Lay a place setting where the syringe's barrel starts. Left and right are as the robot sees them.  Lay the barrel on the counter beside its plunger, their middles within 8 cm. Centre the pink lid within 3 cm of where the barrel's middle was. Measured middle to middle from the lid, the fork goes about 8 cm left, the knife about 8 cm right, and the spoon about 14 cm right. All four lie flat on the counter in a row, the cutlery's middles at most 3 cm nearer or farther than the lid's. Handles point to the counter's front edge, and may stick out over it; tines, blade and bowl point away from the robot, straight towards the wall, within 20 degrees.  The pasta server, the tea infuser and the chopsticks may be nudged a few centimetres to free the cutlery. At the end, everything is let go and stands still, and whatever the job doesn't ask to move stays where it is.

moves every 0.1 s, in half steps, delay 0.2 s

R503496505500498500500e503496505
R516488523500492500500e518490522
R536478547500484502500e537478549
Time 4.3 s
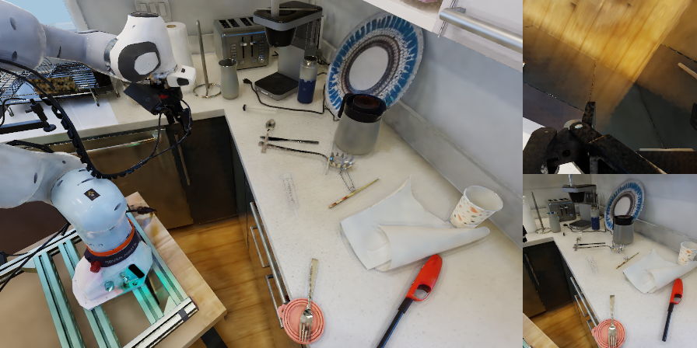C545 R433637434502600504428498569087e376539330

R566466576501474504500e563468581
R603462600499464504500e592460615
R642468617497460505500e621460647
R674482628495456505500e643470669
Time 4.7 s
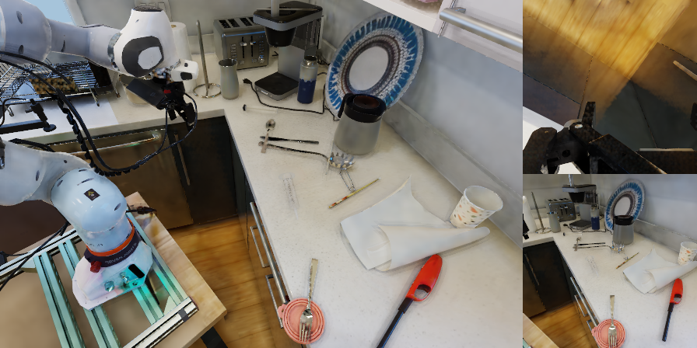C545 R436633440501600506423497563087e379537334

R701502629493454504500e662486680
R718522623493454504500e673508682
R727542609490454502500e675530675
R726556590490458500500e666550661
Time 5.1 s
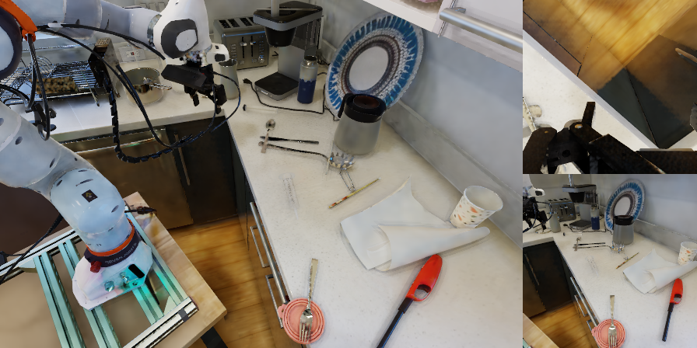C545 R457629455500600507411497546087e395533352

R709564572489460499500e650562640
R682562554489466499500e632568616
R647550538489472499500e606562587
R603532526491478498500e575548560
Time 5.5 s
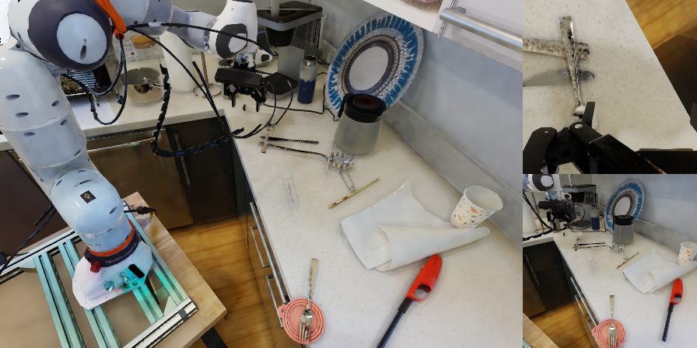C545 R488638466499600504404498528087e416538373

R562512516494486500500e544532535
R531496509496492499500
R515488502496494499500
R510484498
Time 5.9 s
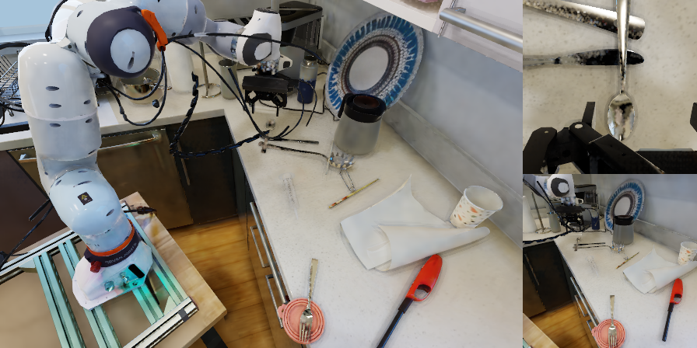C545 R503645470499600501402499519087e427545382

R509488496
R507490496
R506494499
R506498499
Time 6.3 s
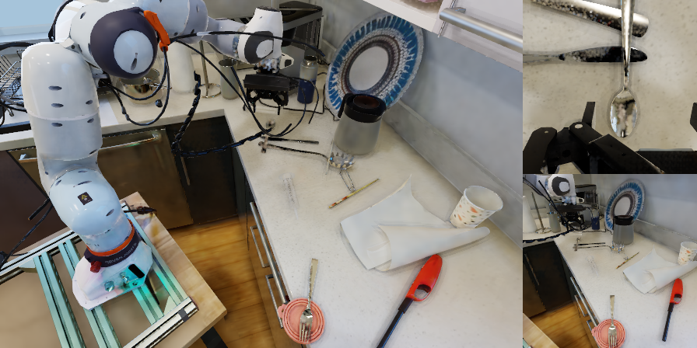C545 R504644470500600500402500518087e428545383

hold
hold
hold
hold
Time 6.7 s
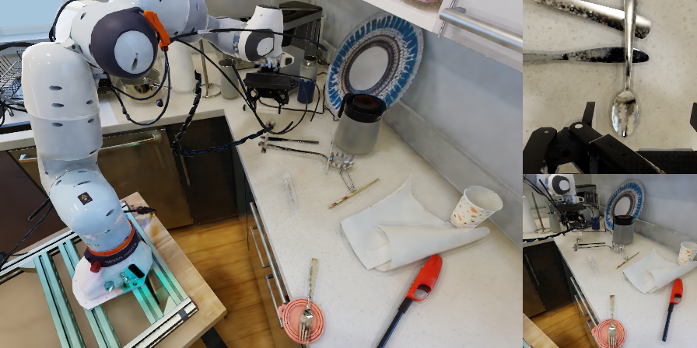C545 R505643470500600499401500517087e428545383

hold
hold
hold
R502526491502500500460
R504550484502500500460
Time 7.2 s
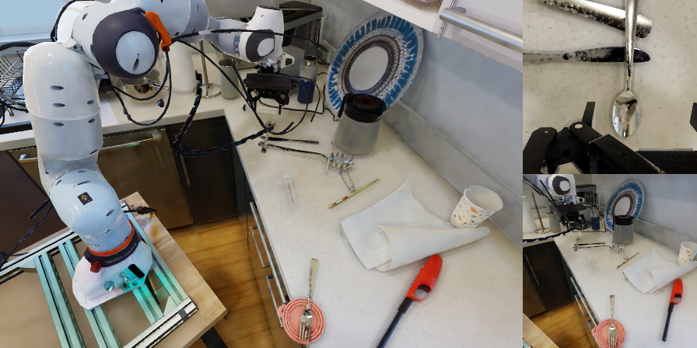C545 R505643470500600499401500517087e429546383

R503552487502500500460
R504560484502500500460
R503558487504500499462
R501542489503500497472
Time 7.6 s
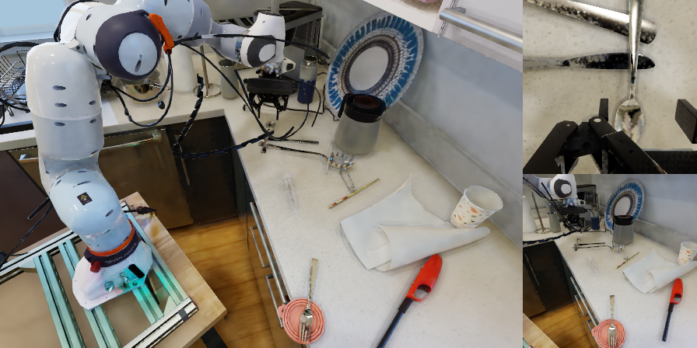C545 R506648469499600498401499517060e430546383

R498540492503500497482
R497536497503500497491
R498530499
R498528499
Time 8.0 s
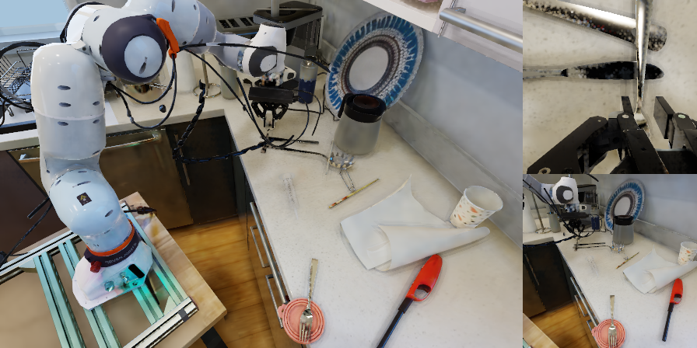C545 R506655467498600498401499516027e431548384

R498526499
R498524499
R497524497
R497524497
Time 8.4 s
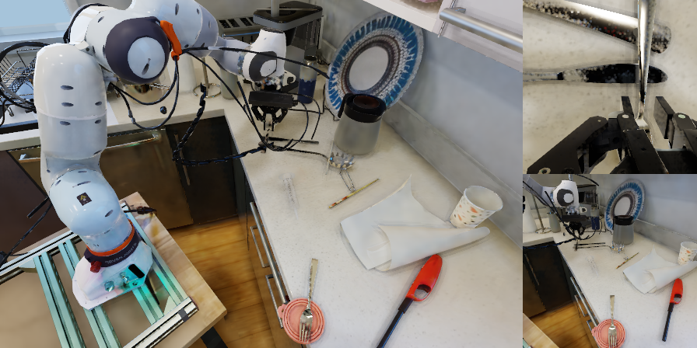C545 R506658467498600498401499516027e432548385

R499524496
R500520498
R500516498
R500510498
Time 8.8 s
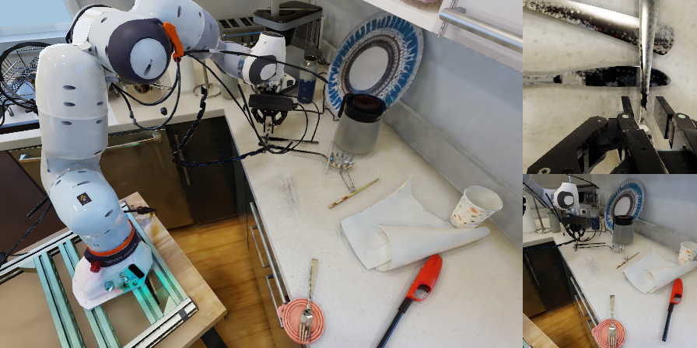C545 R506661467498600498401499516027e433549386

R499506496
R499504496
R499504496
R497504495
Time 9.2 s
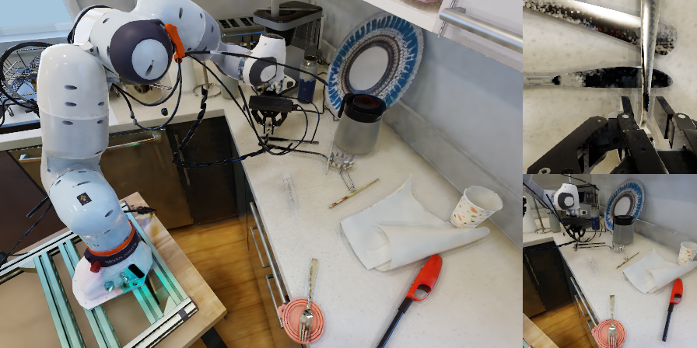C545 R506662468498600498401499516027e433549386

R497502495
R495498495
R495494495
R495492497
